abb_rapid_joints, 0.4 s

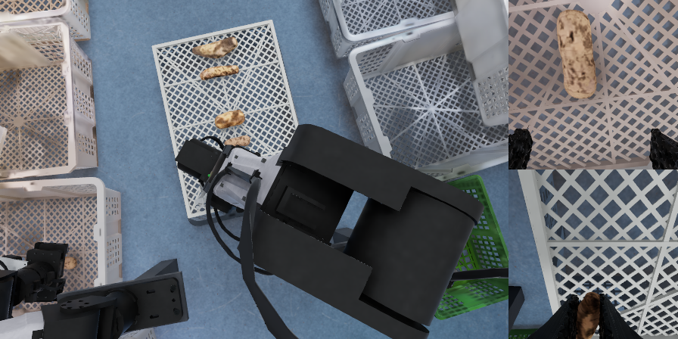R joints 53 121 50 -25 4 -39, 173 -26 199, 1 -13 -99, 100 3 0, 16. L joints 75 143 34 26 0 -1, 64 457 94, 4 12 -99, 97 -25 1, 77. Camera 143 -17 862, 9 -2 -100, -17 -98 1
T_ROB_R: MoveAbsJ [53.1,120.9,49.9,-24.5,4.4,-39.0], vmax, fine, tool0;
T_ROB_R: g_MoveTo 15.7;
T_ROB_L: MoveAbsJ [75.0,142.7,33.7,26.4,-0.3,-0.6], vmax, fine, tool0;
T_ROB_L: g_MoveTo 77.1;

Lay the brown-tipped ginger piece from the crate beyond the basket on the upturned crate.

T_ROB_R: MoveAbsJ [54.8,124.4,50.6,-18.8,3.4,-37.4], vmax, fine, tool0;
T_ROB_R: g_MoveTo 0.0;
T_ROB_L: MoveAbsJ [76.4,147.4,37.7,30.9,-1.9,-4.1], vmax, fine, tool0;
T_ROB_L: g_MoveTo 77.5;
